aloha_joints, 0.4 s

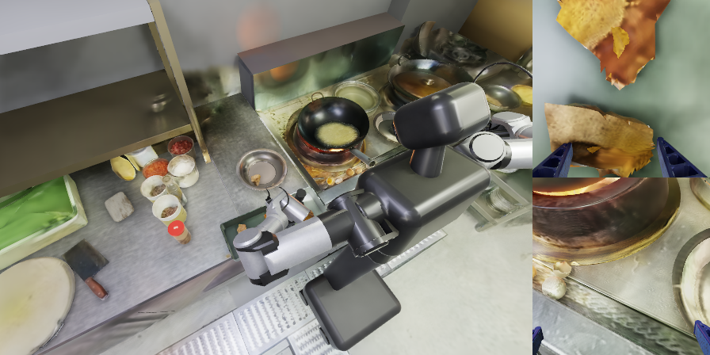R joints 64 -75 -36 -92 18 -52 -12, 240 -514 191, 71 40 -57, 49 -87 0, 103. L joints -14 83 -47 -138 42 66 16, 205 296 24, 17 2 -99, 11 -99 0, 58. Camera -113 541 1048, 48 -26 -84, -47 -88 0
[-0.242, 1.455, -0.825, -2.401, 0.739, 1.147, 0.287, 0.57, 1.122, -1.316, -0.628, -1.599, 0.311, -0.899, -0.209, 1.00]

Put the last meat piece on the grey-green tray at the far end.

[-0.248, 1.487, -0.809, -2.428, 0.770, 1.152, 0.279, 0.59, 1.122, -1.316, -0.628, -1.599, 0.311, -0.899, -0.209, 1.00]
